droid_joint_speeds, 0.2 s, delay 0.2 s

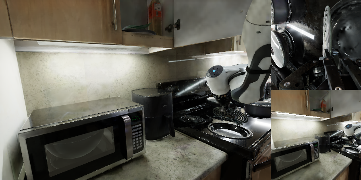R joints 32 19 -69 -134 -64 160 22, 457 -398 193, 7 -72 -69, -6 69 -72, 14. Camera 163 485 455, 80 -58 -15, -59 -81 -5

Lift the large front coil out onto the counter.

[-0.04, -0.03, 0.03, 0.00, -0.02, -0.01, 0.00, 1.00]
